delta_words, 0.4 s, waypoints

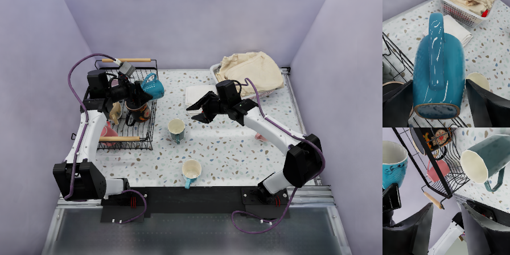R -8 734 480, -70 59 40, 42 80 -43, 43. L -203 683 548, 68 34 65, 72 -19 -67, 70. Camera 957, -1 87 49, 100 1 0

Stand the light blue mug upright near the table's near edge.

R left 11 down 33 near 43 tipnear 9 tipright 17 close 1 L left 56 down 2 near 16 tipnear 11 ccw 13 tipleft 7 close 41
